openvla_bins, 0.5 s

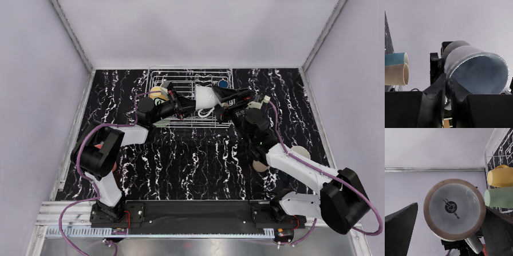R 81 -112 826, -38 -80 47, 2 50 86, 86. L 21 -89 865, 91 -41 8, -16 -52 -84, 7. Camera 952, -1 -50 -86

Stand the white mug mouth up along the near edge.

129 128 129 128 130 128 255 127 129 128 129 128 129 0
